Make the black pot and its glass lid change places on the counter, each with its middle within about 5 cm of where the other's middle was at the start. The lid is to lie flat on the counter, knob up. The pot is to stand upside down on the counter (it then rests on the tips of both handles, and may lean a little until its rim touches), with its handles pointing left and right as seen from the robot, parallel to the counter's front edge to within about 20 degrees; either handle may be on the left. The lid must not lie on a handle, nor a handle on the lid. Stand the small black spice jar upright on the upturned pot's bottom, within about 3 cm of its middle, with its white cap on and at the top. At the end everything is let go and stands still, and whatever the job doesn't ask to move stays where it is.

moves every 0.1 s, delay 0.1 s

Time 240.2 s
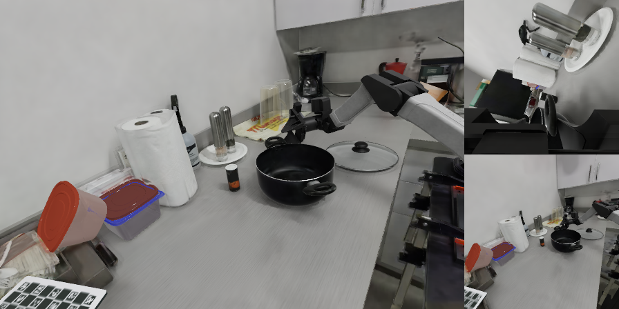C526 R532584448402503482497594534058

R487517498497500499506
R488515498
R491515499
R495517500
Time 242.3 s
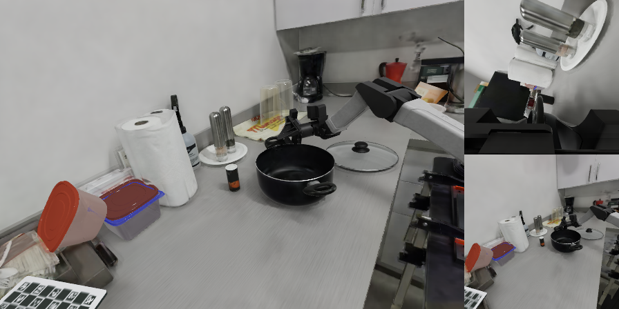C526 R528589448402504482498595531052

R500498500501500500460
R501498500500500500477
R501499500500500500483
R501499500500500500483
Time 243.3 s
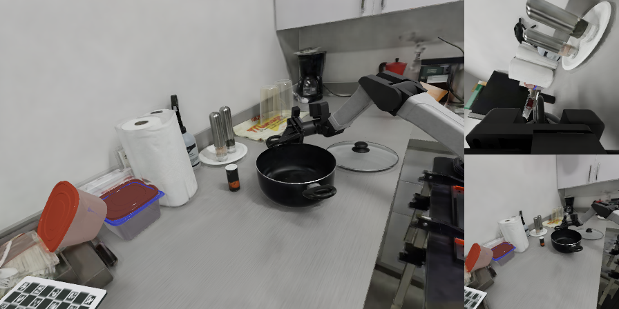C526 R530586445401505484499593536018

R501434475536497509490
R501434473537497510490
R502436473537498510490
R503439473537499510490
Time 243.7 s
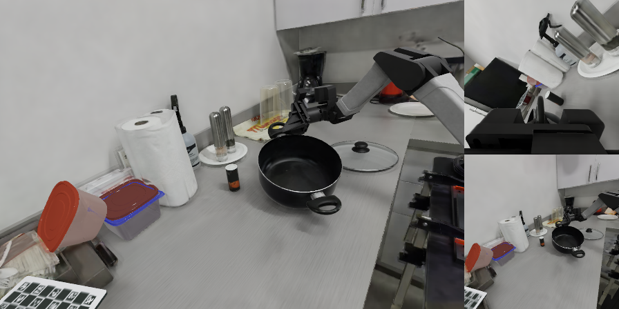C526 R531571436402503482492581559018

R504440473537500510490
R505436471538500510490
R505432470539500510490
R505425469538501510490
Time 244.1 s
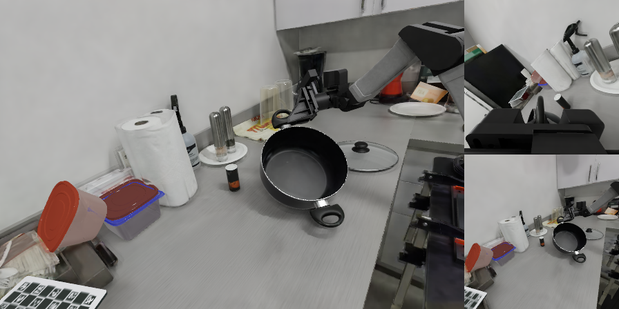C526 R533558425402502481486561578018

R505420467536501509490
R505417466533502508490
R505415463531501507490
R503436471522500506490
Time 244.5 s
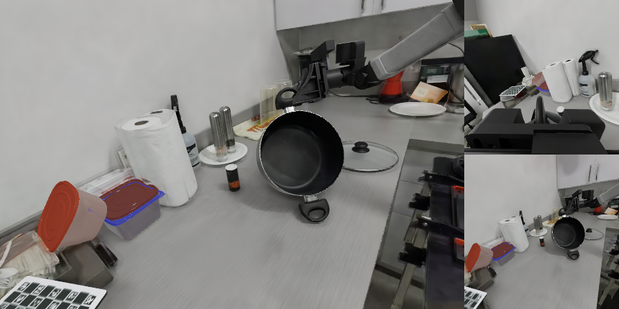C526 R535539415402501483484530594018

R494446472519504505490
R485452475519509505490
R477455474521515504490
R474449473525518505490
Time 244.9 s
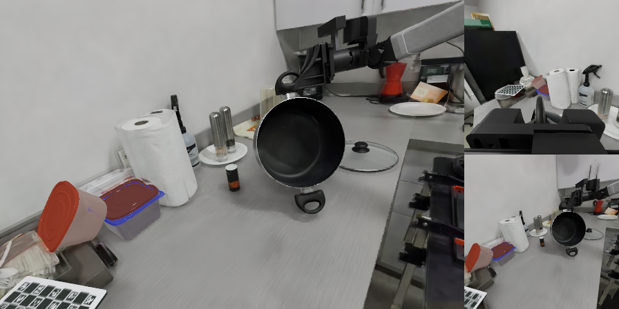C526 R533529406401504487487517598018

R474445477528520505490
R476443485530523506490
R478444492530525506490
R480442496530526506490
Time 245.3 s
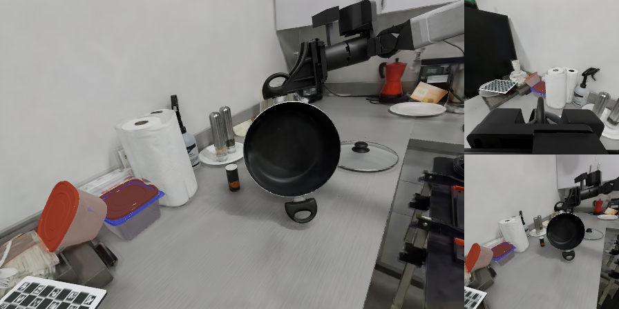C526 R523528394401514501501502600017

R481438499532527507490
R481429501533527509490
R489424507528521513490
R496426513522515516490
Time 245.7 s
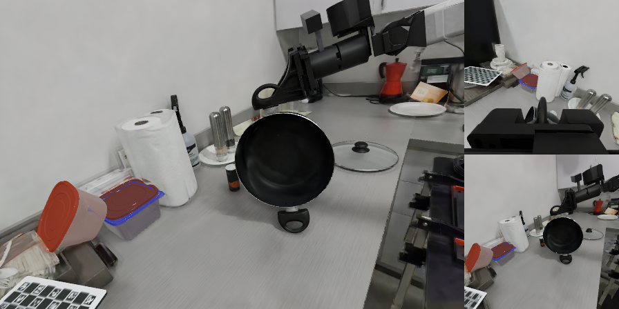C526 R516531386405525520516482597017

R501428519518510518490
R503429522517509518490
R501429519517506519490
R500429516516505519490
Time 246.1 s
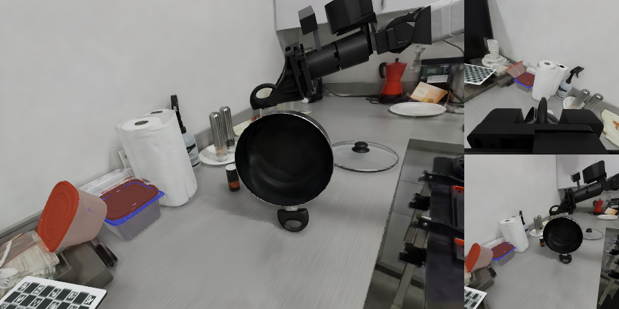C526 R516530386407526527522477595017

R491430507520509516490
R482432497522513513490
R474441487524516509490
R467456479522516506490
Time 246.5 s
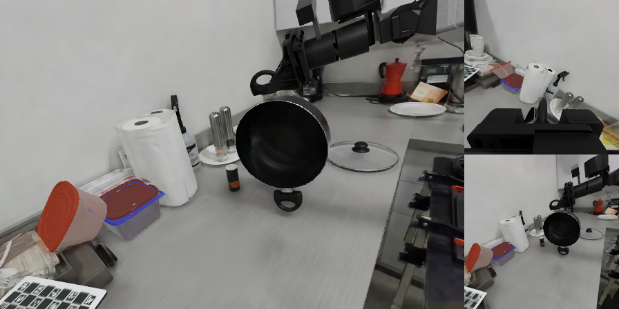C526 R516521389411519541532463587017

R465477481520516501490
R466492488520519497490
R470497493522518493490
R473492494524516492490
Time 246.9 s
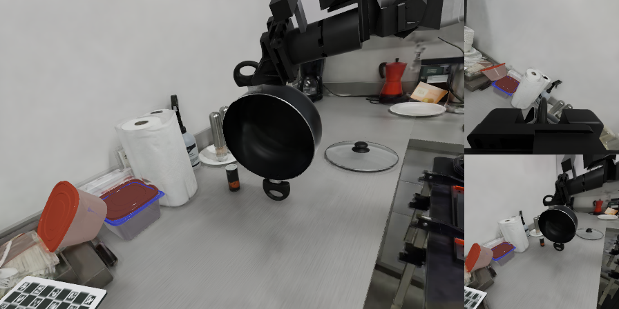C526 R506517378417516553537445575017

R476493490524511494490
R476498486523507495490
R476508482521504496490
R474519480519503494490
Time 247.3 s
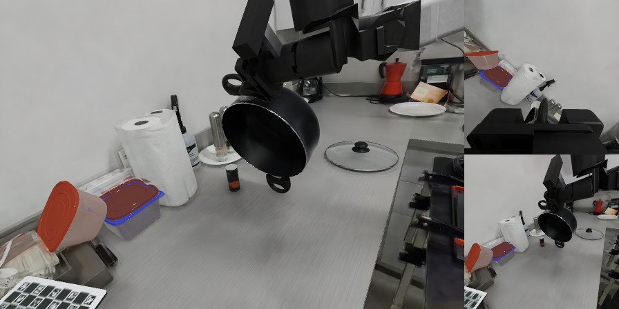C526 R499519374423513563537428559017

R473527477517502493490
R474533475516501492490
R474535474515500491490
R475535473515500491490
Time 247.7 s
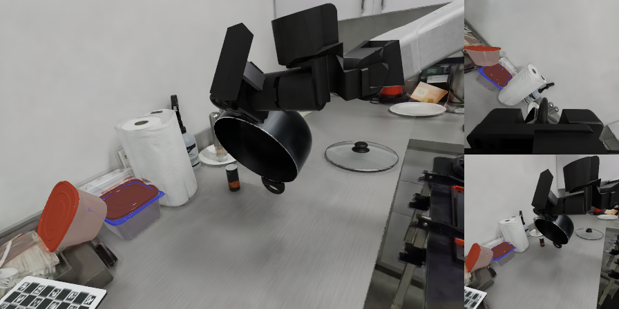C526 R492526367425508565534420550017

R476534472514500490490
R476533471514500490490
R476529470513499489490
R476527469513499489490
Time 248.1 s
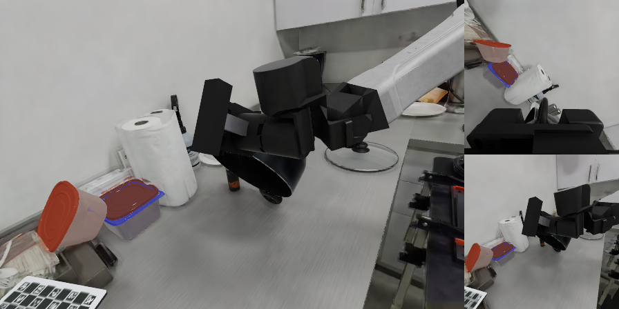C526 R486537359425508566529415543017

R479528467514498488490
R481532466514498487490
R484538465514498485490
R485543464514498484490
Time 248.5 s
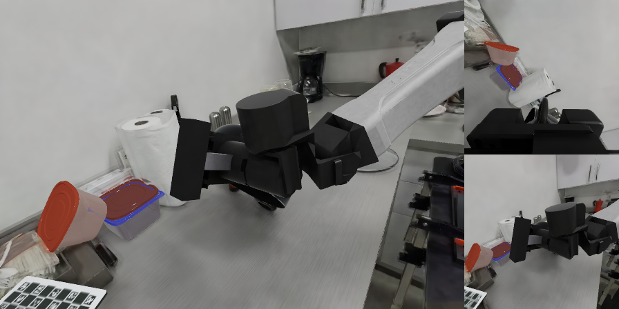C526 R479542350425506566526411537017

R487547463513497483490
R489551461512497483490
R490555462512496483490
R492558462511496483490
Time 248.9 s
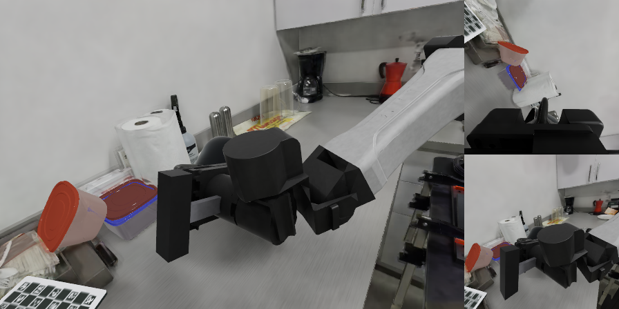C526 R475549340424506565518406529017

R493563463511496483490
R494565464510497484490
R496568466510497484490
R497571466509497485490
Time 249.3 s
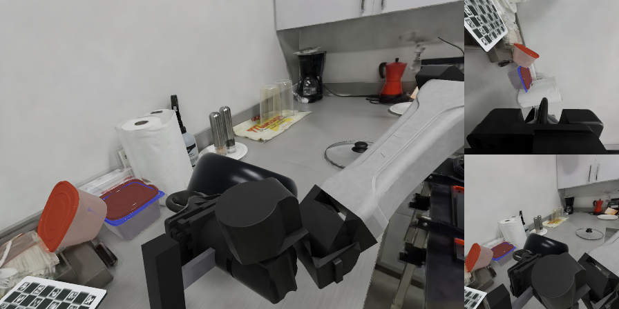C526 R472558330422507563507402520017

R498573469506497485490
R498575472504498485490
R497578476499497484490
R496581480496497482490
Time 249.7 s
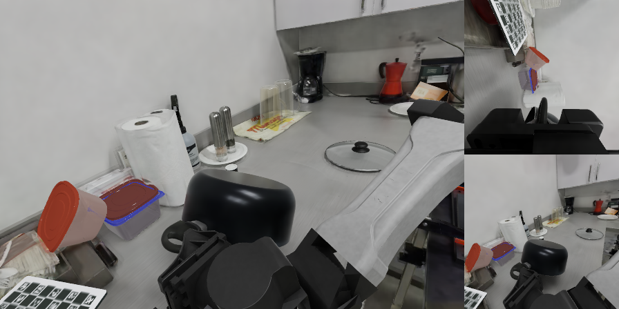C526 R470568322422510561497401512017

R500571485495497485514
R499575487492494482510
R500578488489492479510
R501573490491493480494
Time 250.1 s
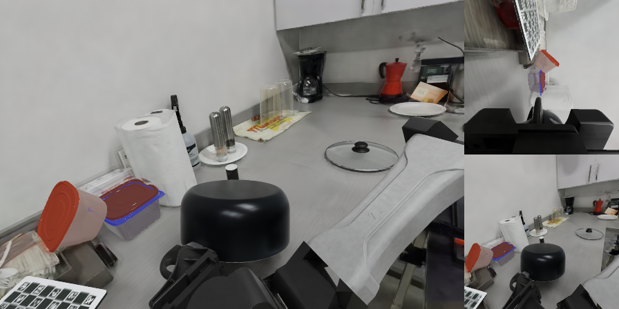C526 R467576318422520559487402515028

R504565490493494483500
R505566492492493482507
R504569494491492481511
R505572495491493480500
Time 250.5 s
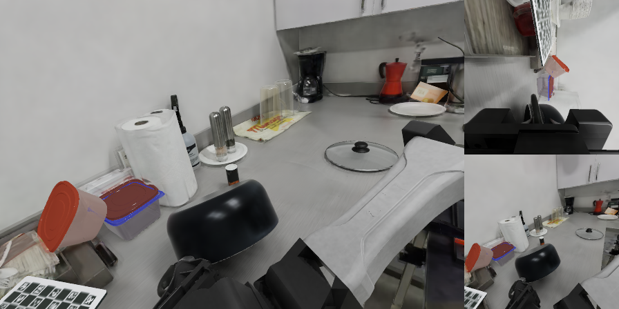C526 R466581316420530552477405520036

R506573498492494480504
R507570499493495481508
R509569500494496482500
R511565501495497484500
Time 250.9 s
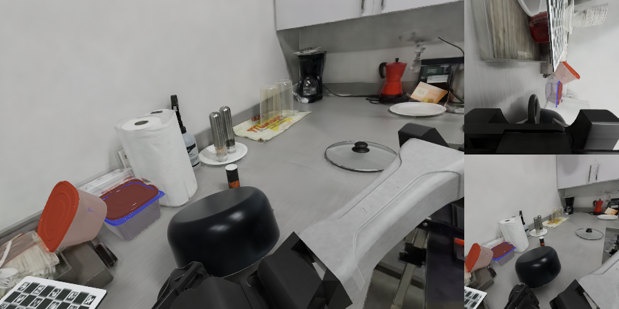C526 R464587314420541545466409524042

R511562502495498485505
R511562503496499485500
R511562503496499485500
R512561504496500486500
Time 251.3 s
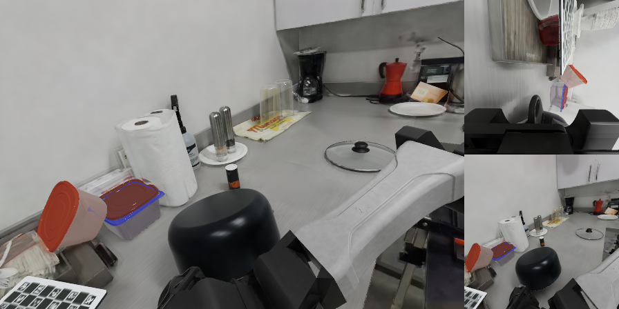C526 R463590314421547540460412525044

R514559503496500487500
R514557504497501488500
R514555504498502489500
R514554504498502490500
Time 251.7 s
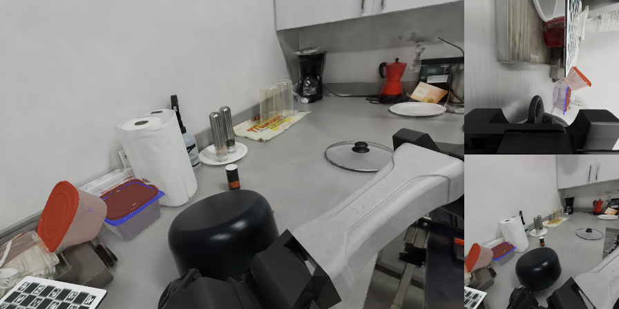C526 R463592313422550538457413525044

R514553505498503490500
R514553505498503490500
R514549505499502490500
R512537505500502492500
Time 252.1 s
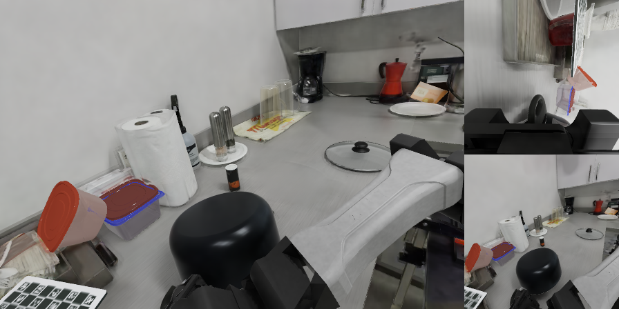C526 R464598313424553538454415527044

R508518504500501496500
hold
R500498497
R500497494
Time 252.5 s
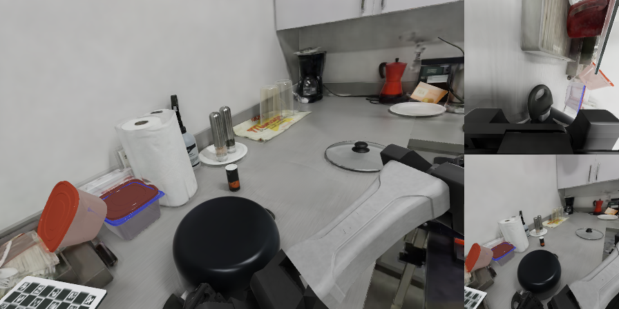C526 R467606316428557540450418527044

R499495493
R499494494
R499495496
R499495497
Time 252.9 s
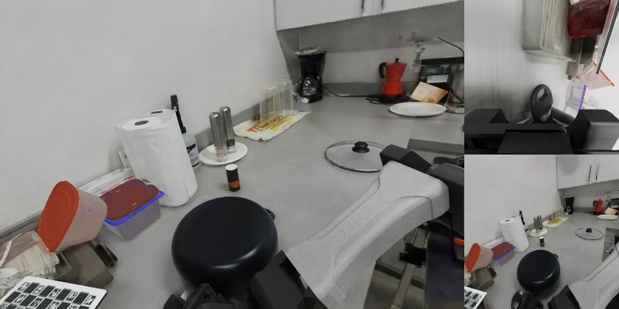C526 R467606316428557540450418527044

R499494498
R499494498
R499495498
R499497498
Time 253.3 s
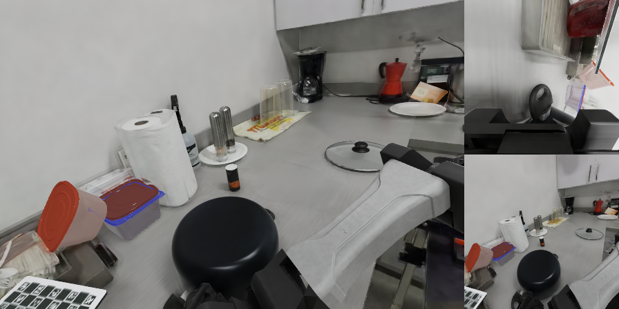C526 R467605316428557540450418527044

R499500498
R500502498
R500503499
R500503499
R500503499
R501502499
